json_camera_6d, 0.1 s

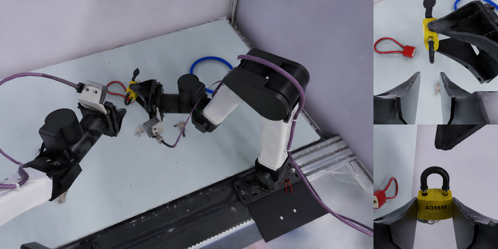R -157 -93 705, -100 -3 9, -6 -55 -84, 43. L -193 -43 654, 33 -69 65, 94 28 -18, 25. Camera 700, -1 -51 -86
{"right": {"position": [-0.157, -0.093, 0.705], "rotation": [-0.074, 0.838, -0.541, -0.062, -0.545, -0.836], "gripper": 0.043}, "left": {"position": [-0.193, -0.043, 0.654], "rotation": [0.052, -0.669, -0.742, 0.943, 0.278, -0.184], "gripper": 0.025}}

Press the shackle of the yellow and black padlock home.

{"right": {"position": [-0.157, -0.100, 0.695], "rotation": [-0.074, 0.851, -0.520, -0.028, -0.523, -0.852], "gripper": 0.000}, "left": {"position": [-0.197, -0.042, 0.653], "rotation": [0.043, -0.663, -0.748, 0.951, 0.258, -0.173], "gripper": 0.026}}
